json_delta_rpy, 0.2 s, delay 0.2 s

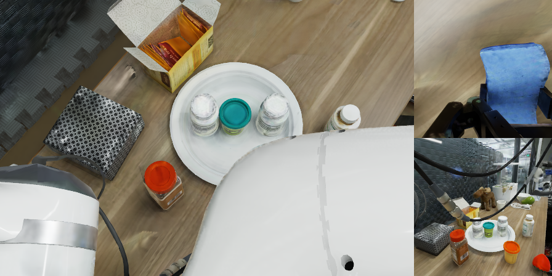R 555 482 44, -4 0 -100, 48 88 -1, 55. Camera 361 354 736, 23 -23 -95, -69 -72 0

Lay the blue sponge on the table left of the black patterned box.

{"arm": {"position": {"x": 0.3, "y": 0.4, "z": -3.8}, "rotation": {"roll": 0.2, "pitch": -0.1, "yaw": 0.0}, "grip": 0.18}}
